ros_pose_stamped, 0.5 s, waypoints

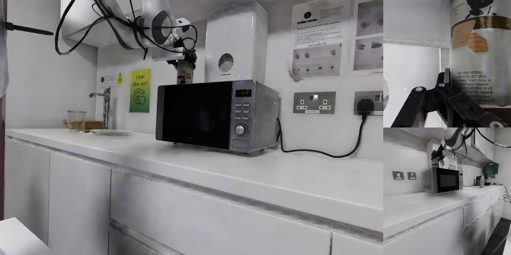R 731 149 343, 85 17 -50, -20 98 -1, 73. Camera -45 -454 115, 81 58 -4, 58 -81 5
pose: {position: {x: 0.7314, y: 0.1490, z: 0.3429}, orientation: {x: -0.089, y: 0.862, z: 0.047, w: 0.496}}
gripper: {position: 0.0729}

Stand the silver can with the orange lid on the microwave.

pose: {position: {x: 0.7351, y: 0.1504, z: 0.3397}, orientation: {x: -0.091, y: 0.862, z: 0.052, w: 0.497}}
gripper: {position: 0.0323}
